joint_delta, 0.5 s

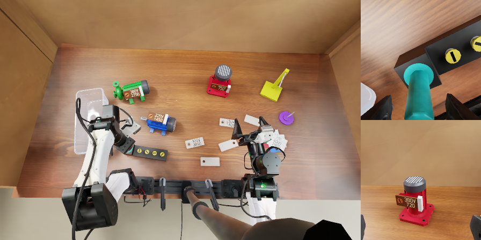R joints 0 1 2 1 -9 3, 242 -223 224, 99 15 3, 15 -99 -7, 95. L joints 10 65 41 -64 0 43, 159 277 100, 2 0 -100, -54 -84 -1, 46. Camera -37 23 930, 36 2 -93, 4 -100 -1

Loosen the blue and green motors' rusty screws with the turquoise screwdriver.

L499510491506498494457
